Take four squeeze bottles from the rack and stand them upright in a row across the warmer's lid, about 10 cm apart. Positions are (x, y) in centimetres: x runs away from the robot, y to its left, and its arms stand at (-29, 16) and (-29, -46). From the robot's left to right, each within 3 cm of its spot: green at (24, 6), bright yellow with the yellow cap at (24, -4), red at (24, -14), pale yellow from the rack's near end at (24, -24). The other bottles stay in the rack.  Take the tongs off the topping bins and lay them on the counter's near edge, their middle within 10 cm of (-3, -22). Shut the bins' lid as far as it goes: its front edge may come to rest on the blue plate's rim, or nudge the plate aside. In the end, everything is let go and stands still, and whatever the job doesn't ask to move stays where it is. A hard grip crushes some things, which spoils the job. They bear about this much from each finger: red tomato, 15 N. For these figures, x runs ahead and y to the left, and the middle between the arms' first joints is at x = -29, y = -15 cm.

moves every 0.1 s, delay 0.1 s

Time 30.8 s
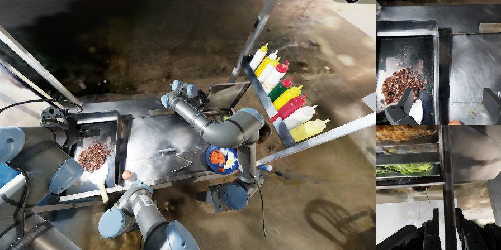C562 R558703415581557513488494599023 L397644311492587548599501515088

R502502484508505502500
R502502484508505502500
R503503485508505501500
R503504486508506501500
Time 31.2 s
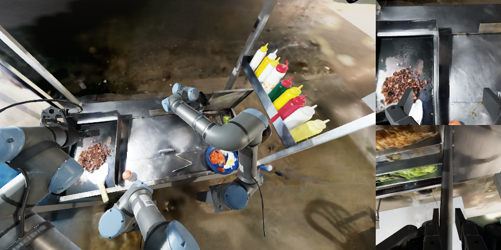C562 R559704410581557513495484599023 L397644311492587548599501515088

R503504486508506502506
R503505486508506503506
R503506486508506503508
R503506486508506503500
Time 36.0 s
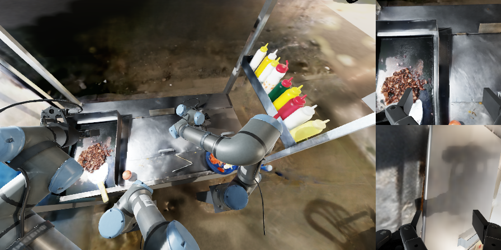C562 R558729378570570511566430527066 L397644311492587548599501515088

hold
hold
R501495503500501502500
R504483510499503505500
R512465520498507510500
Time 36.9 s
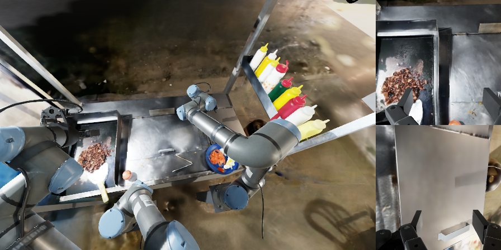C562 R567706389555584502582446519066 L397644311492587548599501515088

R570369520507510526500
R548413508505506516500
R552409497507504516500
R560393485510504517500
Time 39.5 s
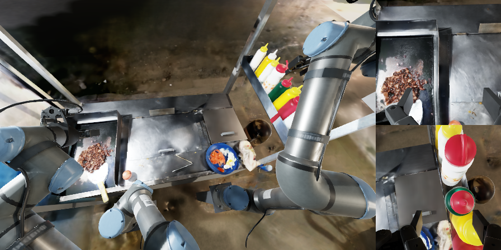C562 R632597374501594534600500499066 L397644311492587548599501515088

R513505507
R513507507
R512509507
R511511507
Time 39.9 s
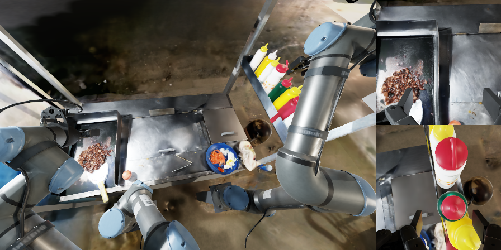C562 R636598376501594534600499499066 L397644311492587548599501515088

R509513506
R507515504
R505516503
R502516501
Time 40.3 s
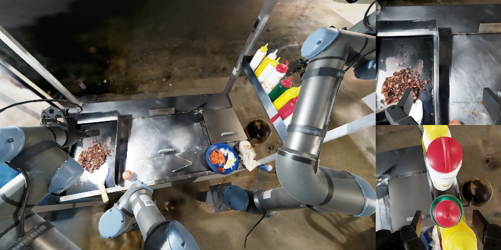C562 R640604378501594534600500499066 L397644311492587548599501515088

R501515501
R500516500
R500516500
R500516500
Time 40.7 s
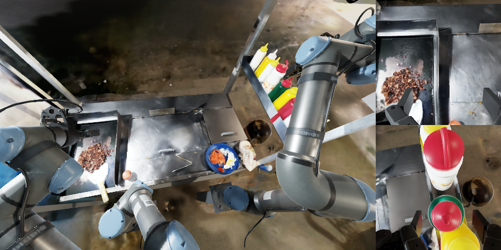C562 R640609378501594534600500499066 L397644311492587548599501515088

R500515500
R500514500
R500514500
R501508500500500500460
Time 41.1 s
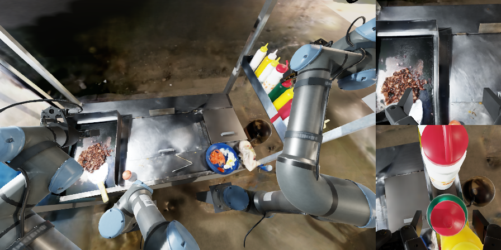C562 R640614378501594534600500499066 L397644311492587548599501515088

R501504500500500500460
R500500500500500500460
R500500500500500500460
R500501500500500500460
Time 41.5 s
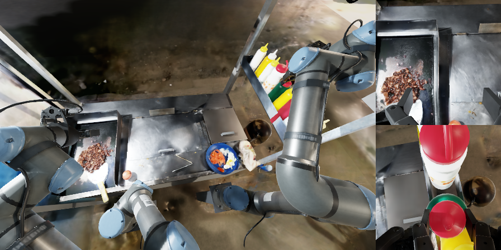C562 R640615378501594534600500499046 L397644311492587548599501515088

R500501500500500500460
R500501500500500500460
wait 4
R500494500
R500489500
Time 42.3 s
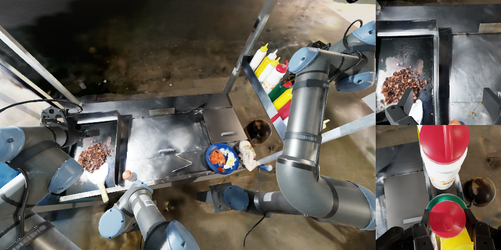C562 R640615378501594534600499499046 L397644311492587548599501515088

R500484501
R500484501
R500483501
R500483500
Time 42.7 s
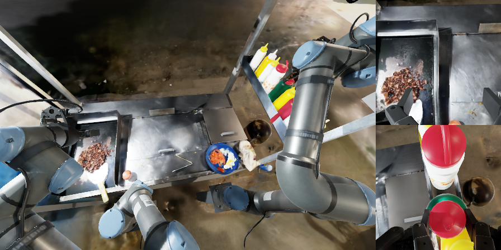C562 R640610378501594534600500499046 L397644311492587548599501515088

R500483500
R500483501
R500484501
R500484501
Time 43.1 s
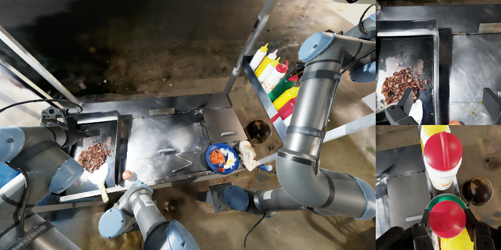C562 R640604378501594534600500499046 L397644311492587548599501515088

R500484500
R500483501
R500483501
R500484501
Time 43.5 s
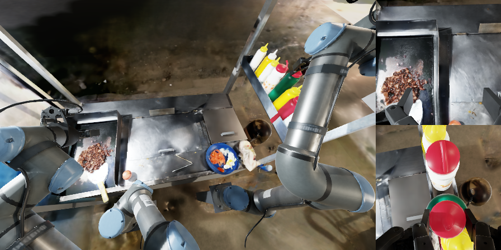C562 R640599378501594534600500499046 L397644311492587548599501515088

R498484500
R497484500
R493485500
R491487500
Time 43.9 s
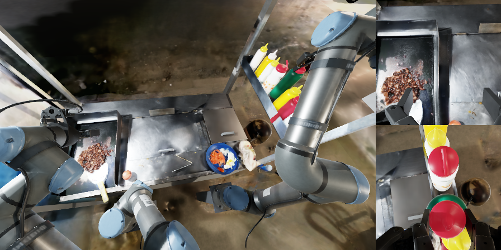C562 R639593378501594534600500499046 L397644311492587548599501515088

R488490499
R488491498
R487491498
R487489497
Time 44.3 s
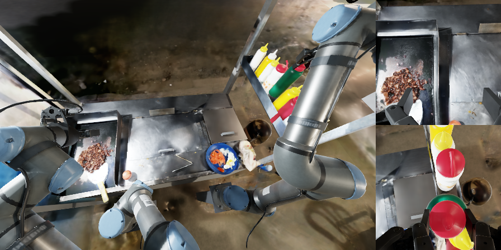C562 R635590377501594534600500499046 L397644311492587548599501515088

R487489497
R487491497
R486490497
R486490498
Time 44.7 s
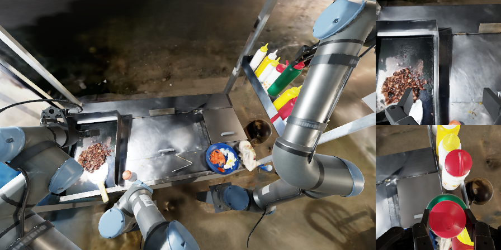C562 R630587376501594534600500499046 L397644311492587548599501515088

R491492498
R497496500
hold
hold
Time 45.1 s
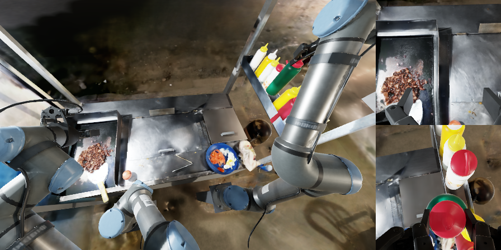C562 R628585376501594534600500499046 L397644311492587548599501515088

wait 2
R496501504
R485508516500499500490
R466518532499497501490
R446529548499495501490
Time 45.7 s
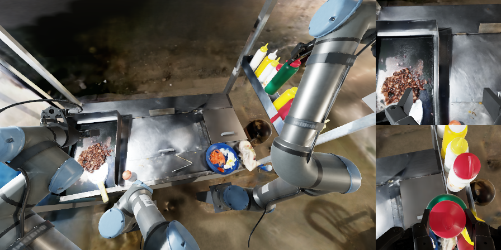C562 R624587379500594534600500500046 L397644311492587548599501515088

R424540559499493500490
R402550564499492500490
R380559562499491500490
R361568554498490500490
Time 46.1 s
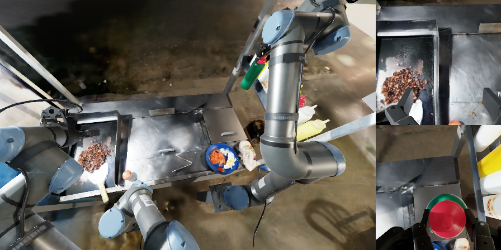C562 R589605404496594533600500510046 L397644311492587548599501515088

R406546530499493500490
R396550520499493500490
R374561511500492499490
R386553507500493500490
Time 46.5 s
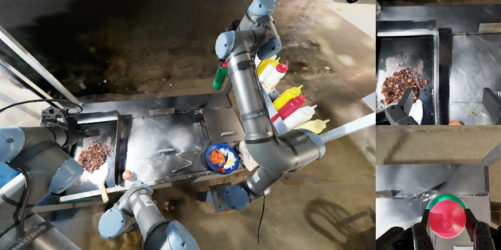C562 R554622413494595531598500518046 L397644311492587548599501515088

R388556493500493499490
R373565479500492500490
R386556478500492500490
R395556466500493500490
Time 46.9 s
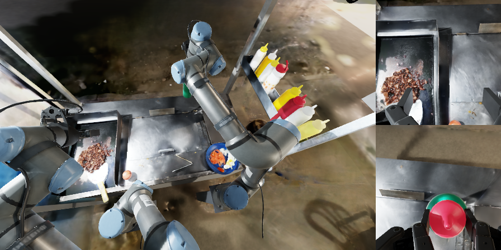C562 R506645410491595531596500529046 L397644311492587548599501515088

R387563450501492500490
R400555453500493500490
R415551448500494500490
R415555437501493500490
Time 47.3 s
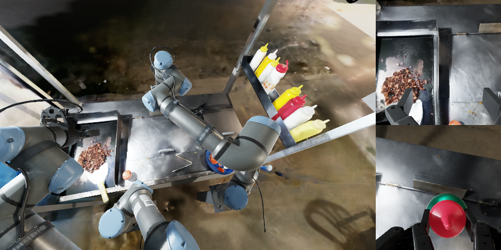C562 R471664395488595530593500537046 L397644311492587548599501515088

R424548442500493500490
R442541445501495500490
R446540443501495500490
R436549426501494501490
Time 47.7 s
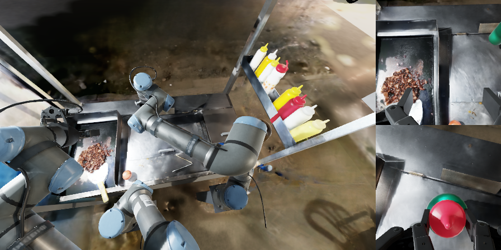C562 R441684370485594530589500545046 L397644311492587548599501515088

R457536445500495500490
R476523465
R490510485
R498504496
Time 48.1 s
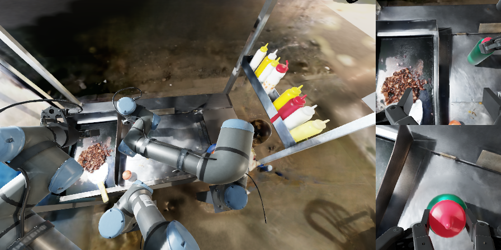C562 R430693356483594529587500549046 L397644311492587548599501515088

R500501500
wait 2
R500506500
R500512500
R500514500
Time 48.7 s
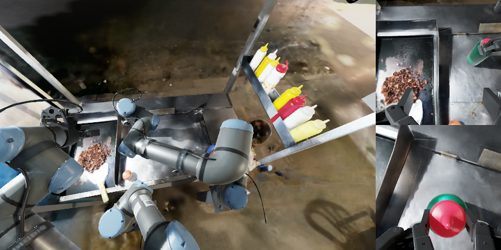C562 R429694355483594530587500549046 L397644311492587548599501515088

R501513499
R501509499
R501508499
R500504500500500500520
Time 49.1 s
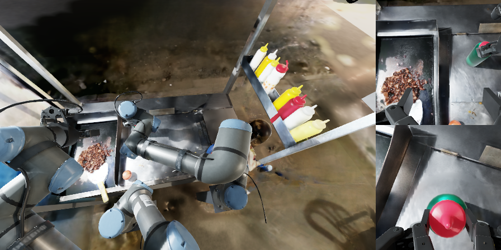C562 R430699355483594530587500549046 L397644311492587548599501515088

R500503500500500500520
R500501500500500500520
R500501500500500500514
hold
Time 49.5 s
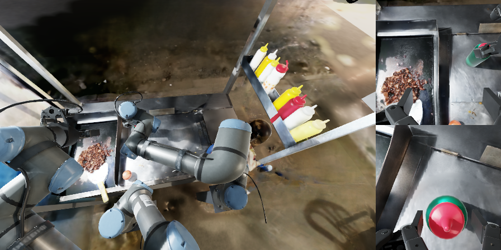C562 R429699355483594530587500549065 L397644311492587548599501515088

hold
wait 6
R500494500
R500489500
R500484500
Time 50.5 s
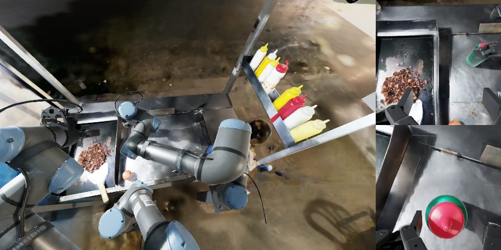C562 R430699355484594529587500549066 L397644311492587548599501515088

R499481500
R499481500
R499481500
R500482500
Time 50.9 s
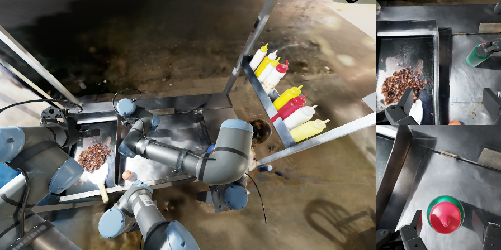C562 R430694355484594529587500549066 L397644311492587548599501515088

R499482500
R499481500
R499481500
R500487500
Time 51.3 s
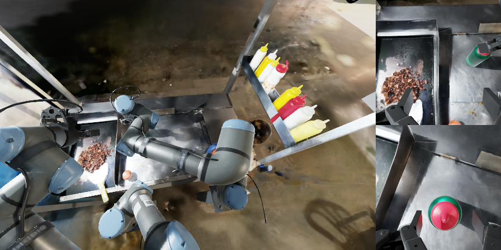C562 R429688355484594529587500549066 L397644311492587548599501515088

R500493500
R500497500
R500497500
R500497500
R499498500
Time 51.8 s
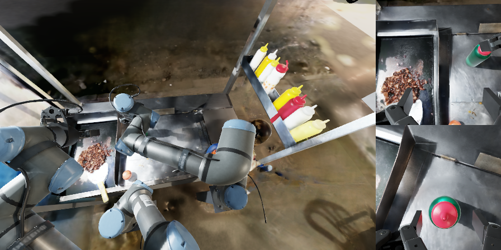C562 R430686355484594529587500549066 L397644311492587548599501515088

hold
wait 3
R504497505
R515491518500502500500
R534481538500505499500
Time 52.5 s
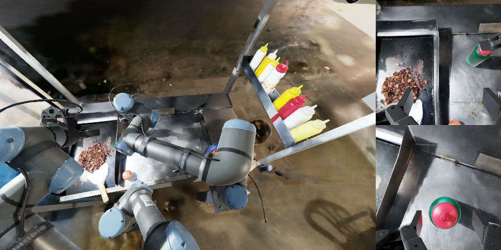C562 R430685356483594530587500549066 L397644311492587548599501515088

R554469558499507499500
R575460572499509499500
R597452580499511499500
R618445582499513499500
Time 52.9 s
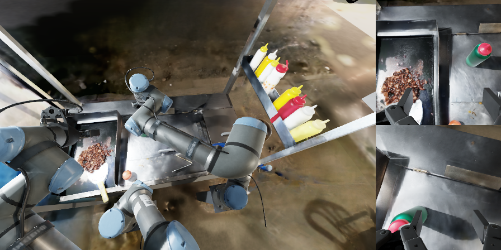C562 R451674378487595530591499540066 L397644311492587548599501515088

R581463551499509499500
R593460547499509500500
R618452546499511499500
R605457541499510500500
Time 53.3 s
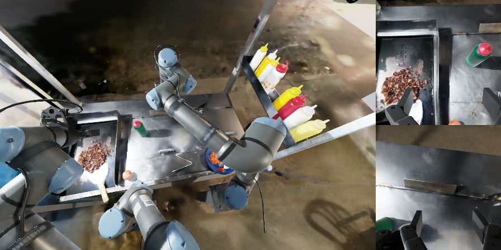C562 R487658399492595530596499528066 L397644311492587548599501515088

R610456528499510500500
R632449520498512500500
R617455517499511500500
R615455502499511500500
